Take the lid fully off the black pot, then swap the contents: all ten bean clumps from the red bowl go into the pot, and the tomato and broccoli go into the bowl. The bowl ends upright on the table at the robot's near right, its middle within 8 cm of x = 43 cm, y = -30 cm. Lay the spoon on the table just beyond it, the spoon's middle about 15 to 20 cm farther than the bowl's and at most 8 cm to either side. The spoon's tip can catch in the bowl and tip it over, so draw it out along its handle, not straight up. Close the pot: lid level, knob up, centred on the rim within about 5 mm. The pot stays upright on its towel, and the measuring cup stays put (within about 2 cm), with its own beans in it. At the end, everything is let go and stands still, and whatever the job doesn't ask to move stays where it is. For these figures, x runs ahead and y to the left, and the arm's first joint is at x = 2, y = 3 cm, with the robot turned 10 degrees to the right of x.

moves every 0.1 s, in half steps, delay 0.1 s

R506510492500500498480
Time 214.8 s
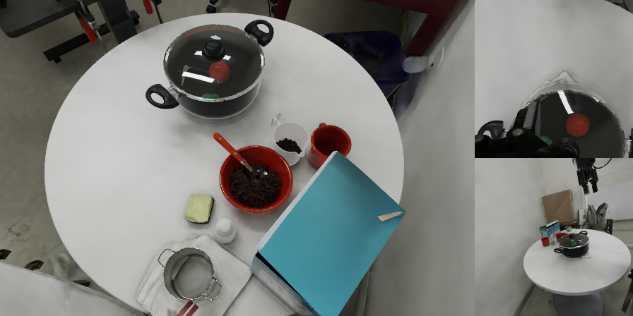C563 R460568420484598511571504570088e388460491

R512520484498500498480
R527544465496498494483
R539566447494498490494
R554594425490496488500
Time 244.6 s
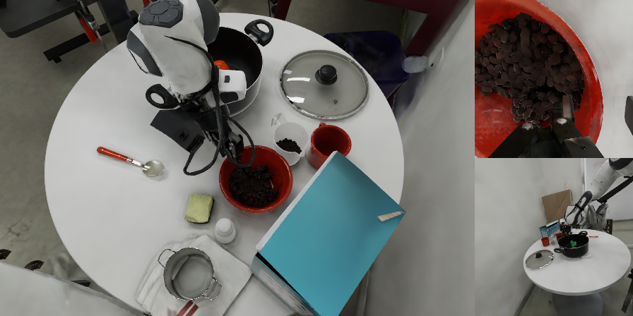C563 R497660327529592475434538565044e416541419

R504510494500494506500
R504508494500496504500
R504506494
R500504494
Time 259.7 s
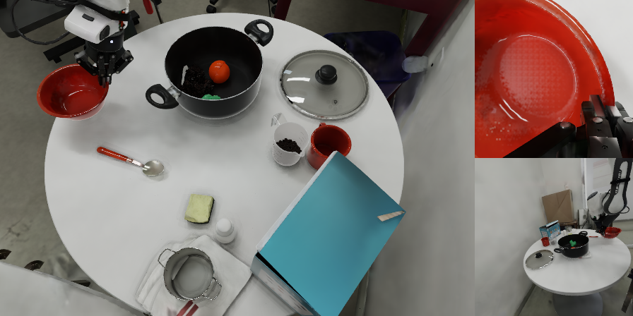C563 R417650373465592484581538544004e418493438

R514568494496500494495
R516562498498500494495
R516550502
R516538504
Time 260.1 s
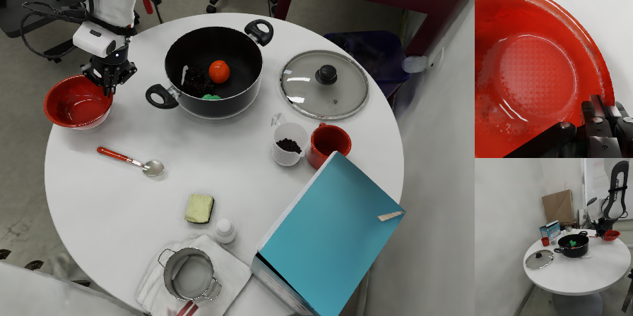C563 R417657372465592484581539544004e421499435

R516530504498502494495
R516526506498502494495
R516524508498500494495
R516524510498500494495
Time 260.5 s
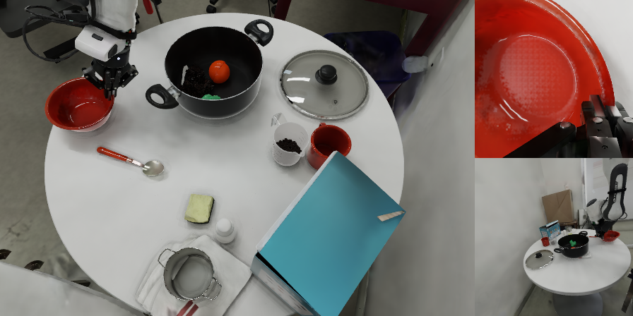C563 R418659371465592483581539544004e422501434

R512522508
R506516506
R502508502
hold
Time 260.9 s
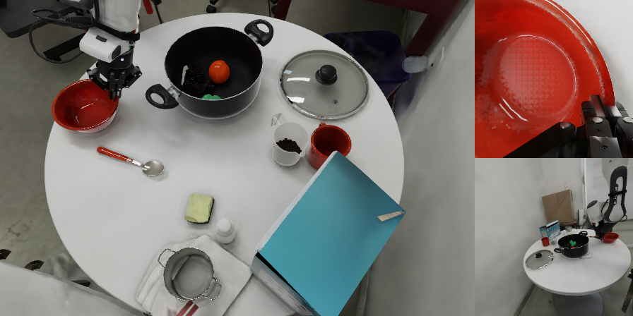C563 R419661372467593483582537544004e424502434

hold
hold
R500502500502500500535
R500502500502500500535
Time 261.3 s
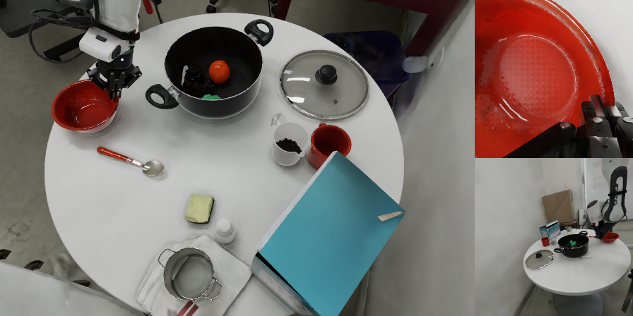C563 R419661372467593482582537544005e424502434

R500502500502500500534
R502500500502500500524
R502498500502500498514
hold
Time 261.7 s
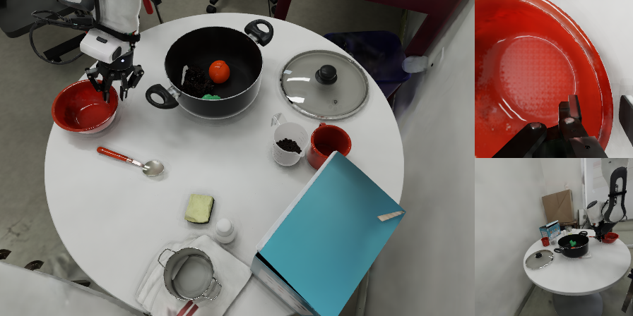C563 R419662372467593482582538544040e424503434

hold
R500496502
R500496502
R500494502
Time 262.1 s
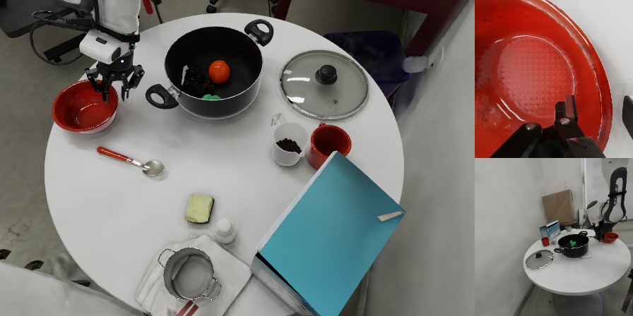C563 R419662372468593483582537543040e423503433

R500494502
R500494502
R500494502
R500494502
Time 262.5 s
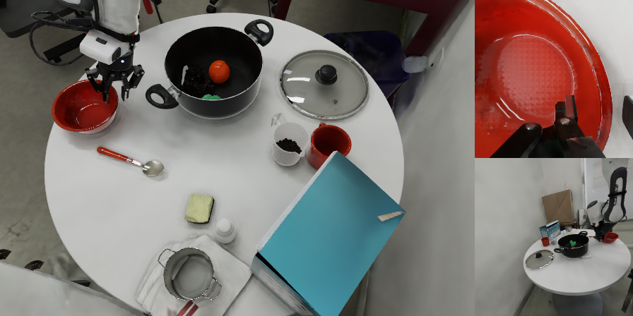C563 R420662372468593483582537544040e423503433

R498496504
R502486508
R506474510
R514446514500502502500
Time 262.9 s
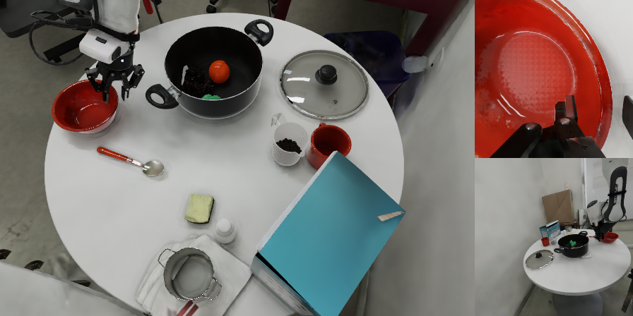C563 R420661372468593483582536544040e422502434

R518420516
R518386514496508502500
R518360514494512500500
R524356515492514500500
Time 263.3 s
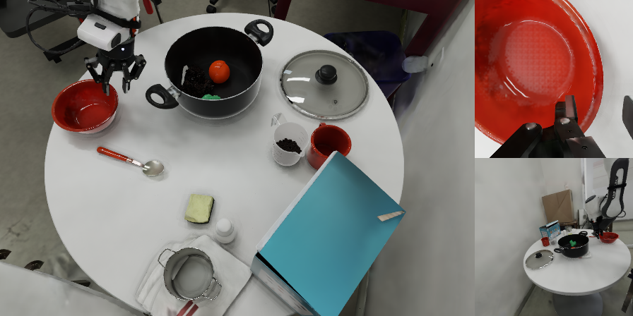C563 R424651371469593482583536542040e420494438

R534360517492516500500
R568390522490518500500
R597418524490518498500
R631456527488520498500
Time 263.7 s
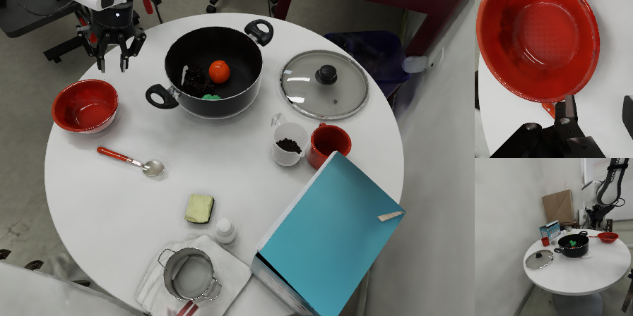C563 R431631371470593480587536535040e415482448

R653486524488522498500
R666504516486524500500
R672516508486524500500
R672524500486524500500
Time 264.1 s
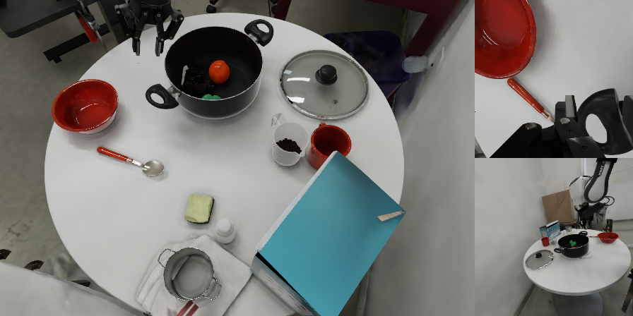C563 R453625376472593478590534527040e420481453

R672530496486524500500
R656532492486522502500
R640532489486522502500
R608530489488518502500
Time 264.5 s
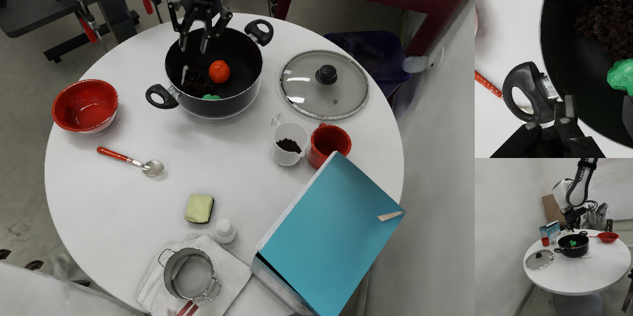C563 R477626378472593476593533518040e430487454

R580528488490516502500
R548526487492512504500
R526522489492510504500
R514518490494508504500
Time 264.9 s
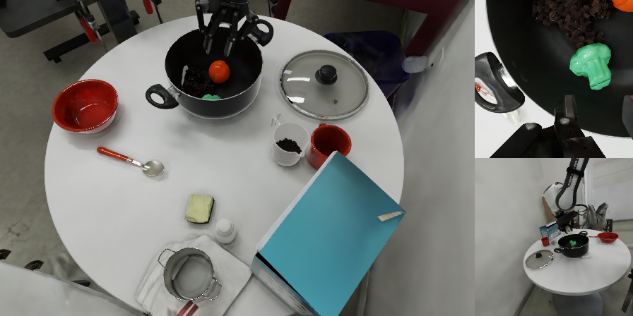C563 R489627378471592475594533513040e436493454

R510516494494508504500
R508514496494508504500
R508514496494508504500
R506514498496506502500
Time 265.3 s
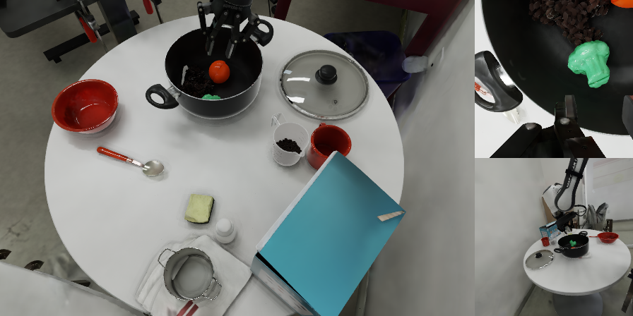C563 R489628377471592474594533512040e437494454

R504512496
R500506494
R498500494
R498496496
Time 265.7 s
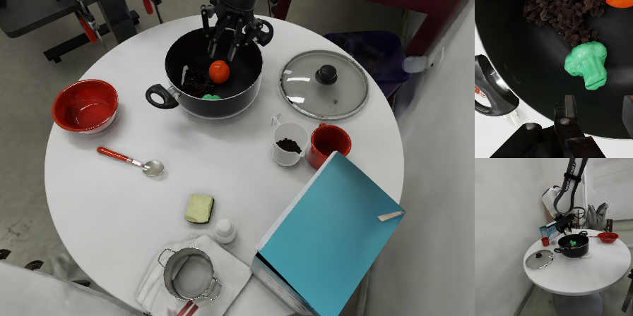C563 R490630377469591474594534509040e439496454

R498496500
R498496502
R498498504
R498498504
R498498504
R498498504
R498498504
R498498504
R494510500502504496532
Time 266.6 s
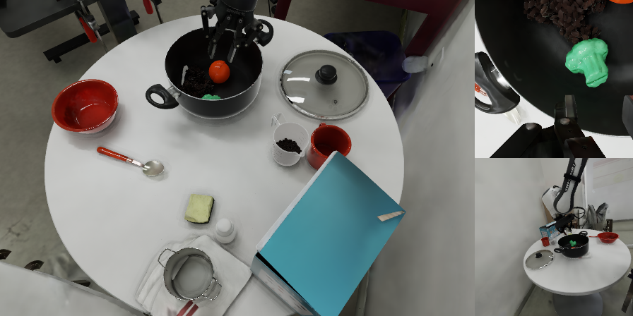C563 R490630376469591473594534509040e439496454

R490522496502508490532
R480554484504518480528
R475584471505526470518
R471614461505526472509
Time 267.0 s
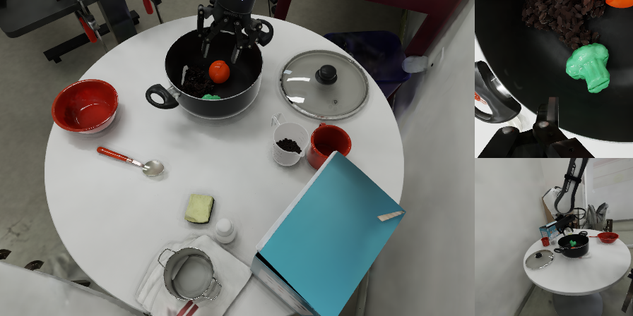C563 R489633377471593476595531505067e438497452

R471632459505520476500
R483622466502512482500
R497608472500506488500
R509584476498504490500
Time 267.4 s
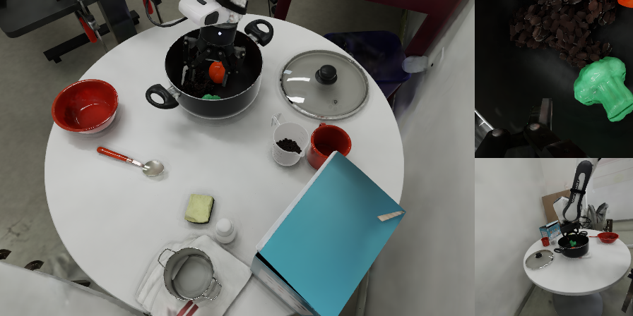C563 R481648372477595481597522496072e438504445

R513570478498502492500
R513558476498502492500
R509554474498502494500
R509540476498502494500
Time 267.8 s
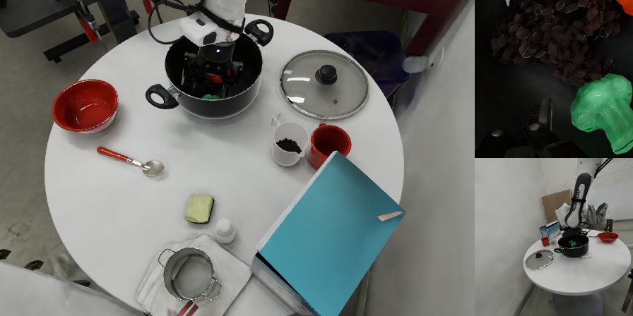C563 R481657371478596481598522496072e440511443

R510530480498502494500
R512520482498502492500
R512514484498500492500
R510514486498500492500
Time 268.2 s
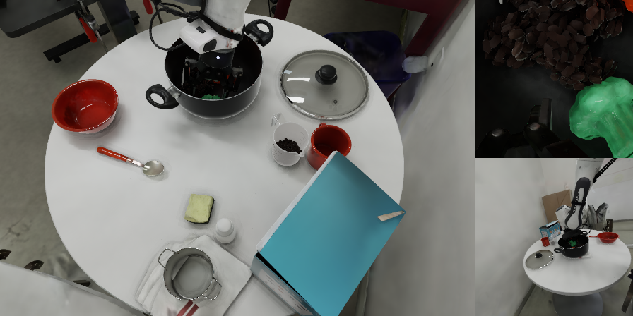C563 R481660370478596481597522495072e440514442

R508514486498500494500
R506514490
R506510494
R506506498
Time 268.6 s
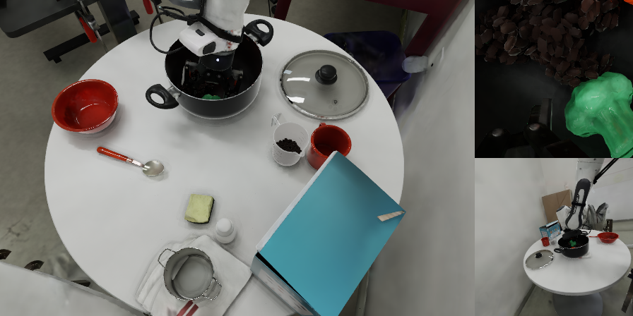C563 R481661369480596480598520495072e440515441

R504502500
hold
hold
R500498504
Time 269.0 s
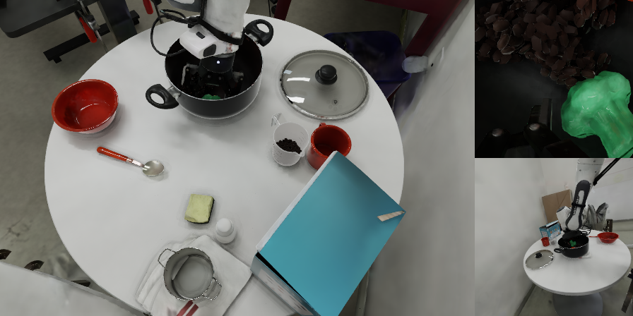C563 R482662368480596480598519495072e440516441

hold
hold
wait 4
R498498502500500500460
R498498502500500500460
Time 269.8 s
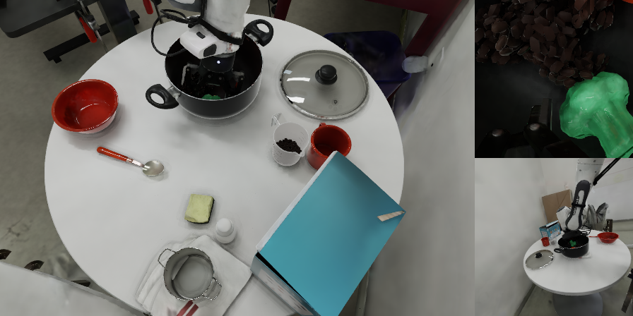C563 R482662368481596480598519495070e440516441

R498498502500500500460
R498498502500500500460
R498498502500500500460
R498498502500500500460
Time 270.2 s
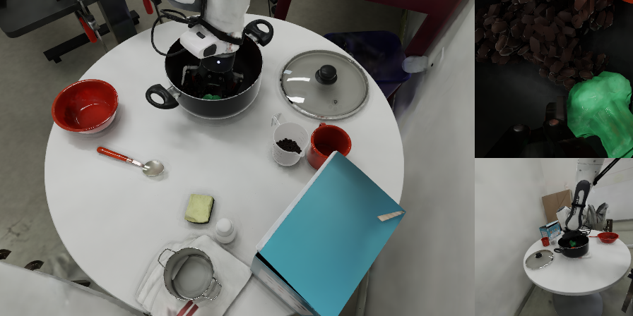C563 R482662368481596480598519495052e440516441

R498498502500500500460
hold
hold
hold
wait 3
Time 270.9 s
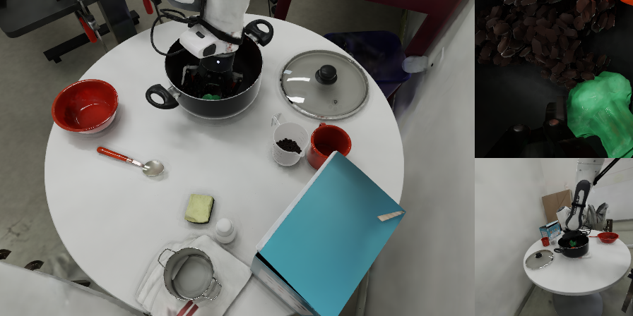C563 R482662369480596481598519495052e440515441

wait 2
R506484502
R508470504
R514436512
R516408520
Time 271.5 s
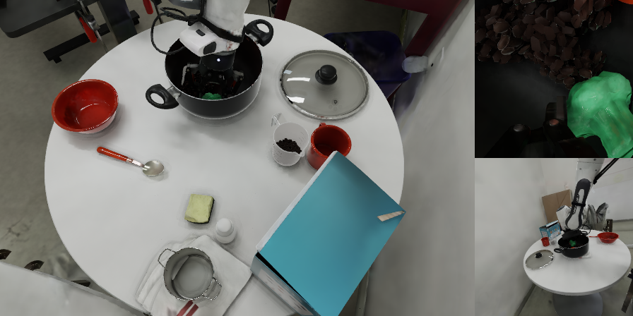C563 R483659369482596480598518495052e439512442

R513376524502500502490
R507354526504500502490
R489352524506500502490
R474360519510500500490
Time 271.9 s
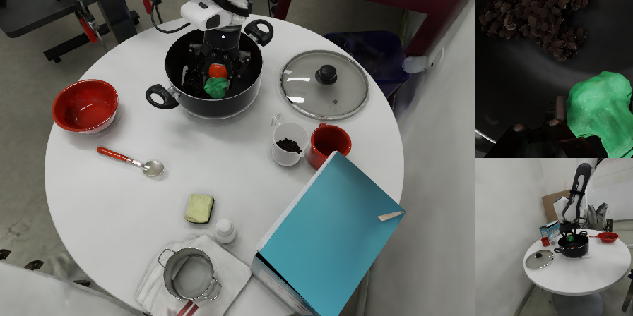C563 R487644369484596479599515494052e436503444

R432394512514498498490
R398424504516498496490
R356460495516496496490
R332482488516496494490
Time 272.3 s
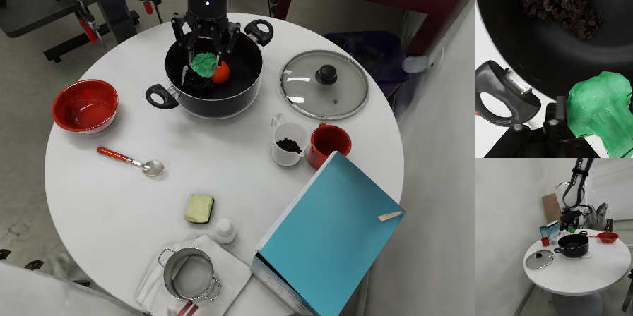C563 R479627369485597483599514494052e427490448

R326494486516496490490
R326498486514496488490
R330496484514496486490
R334494482512494486490
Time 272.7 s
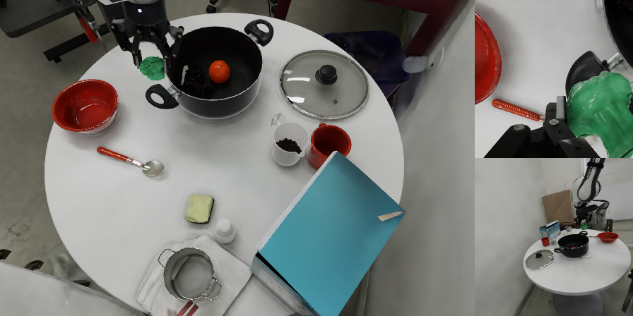C563 R451627365488599490599511494052e414483445

R336494480512494486490
R336494478512494486490
R346510478510496486490
R357528477508496486490
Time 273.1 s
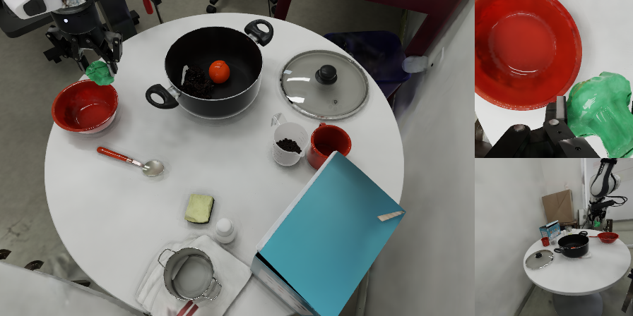C563 R423627362493600496600506494052e400481442

R390564479506494488490
R422596480506494490490
R466630483504494494490
R496654482502496494490
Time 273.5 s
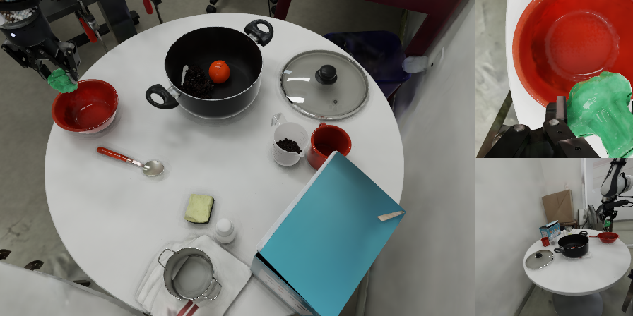C563 R404633361498600500600502495052e391483438

R513648476
R513634472
R507606470
R505586468
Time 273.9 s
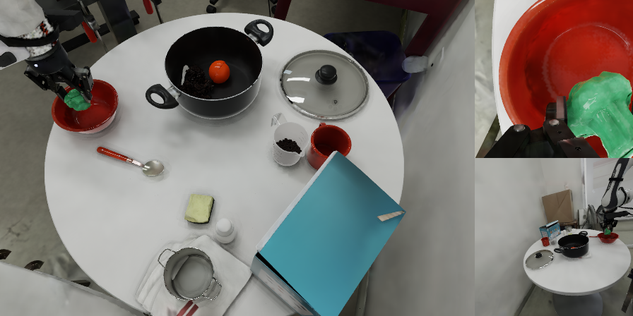C563 R404652363499600501600501495052e391494428

R503568470
R501560472
R499546474
R499534476
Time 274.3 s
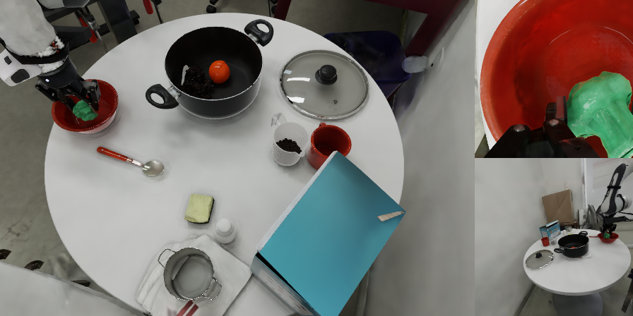C563 R404660362500600501600500495052e392501424

R499524478
R499520478
R496518480
R496516484
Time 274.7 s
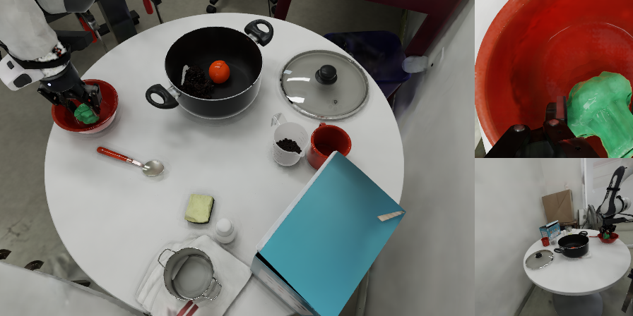C563 R404662360500600501600500495052e392503422

R496514490
R498510494
hold
hold
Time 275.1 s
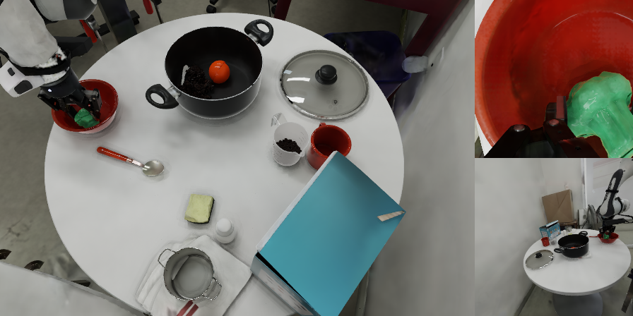C563 R404664359500600500600500496052e392505421

R502496502
R500494504
R498494504
R498494504
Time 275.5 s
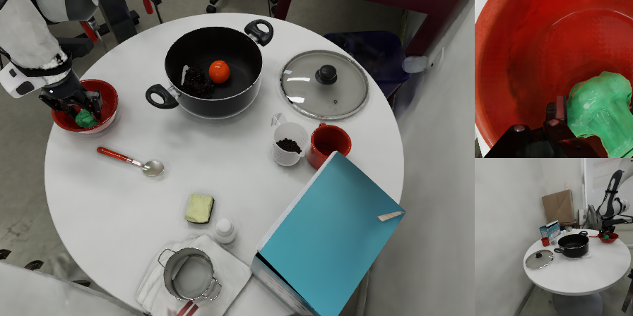C563 R404664358500600500600500497052e393506421

R498494504
R500494504
R500494504
R500494504
R500494504500500500515
R500494504500500500515
R500496504500500500515
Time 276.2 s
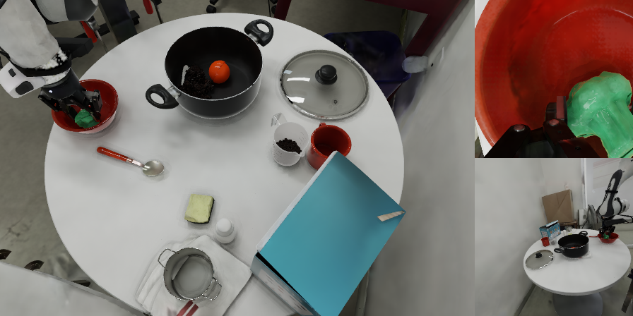C563 R404664358500600500600500497055e393506421

R500498504502500500509
hold
hold
hold
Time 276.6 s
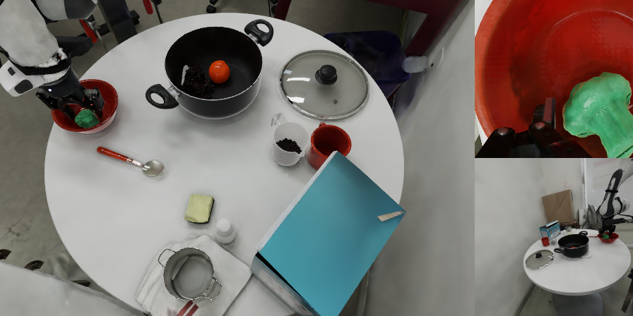C563 R404664359500600500600500497067e393505422

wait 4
R502486502
R504472500
R506438500
R510408504
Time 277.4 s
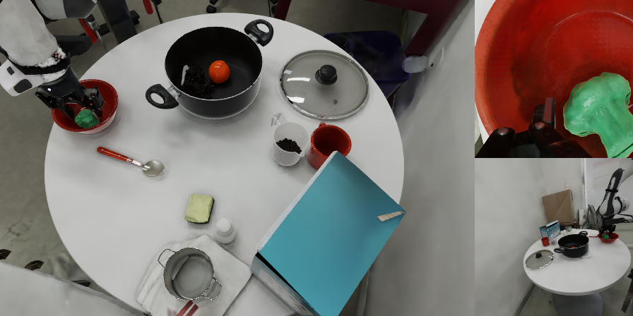C563 R404662359500600501600500497067e393503422

R520372512
R530346521500502500500
R555352535500506500500
R577366548500510500500
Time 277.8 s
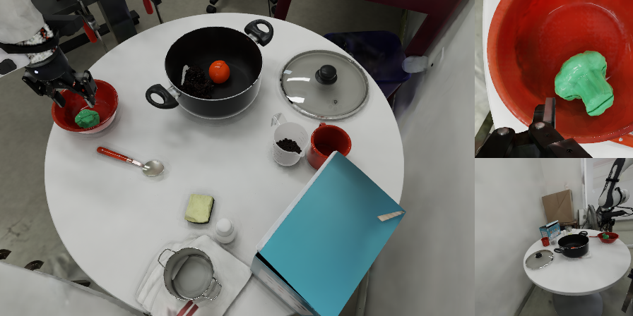C563 R406646358500600501600500497067e393493429

R610404565500516500500
R634438575500520500500
R650468580500522500500
R654484578500524500500
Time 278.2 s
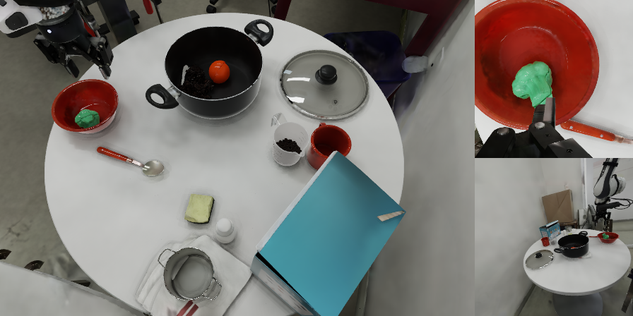C563 R426630367500600501600500491067e400481441

R652492574500524502500
R648492568500526502500
R647490564498526502500
R647488560498526502500
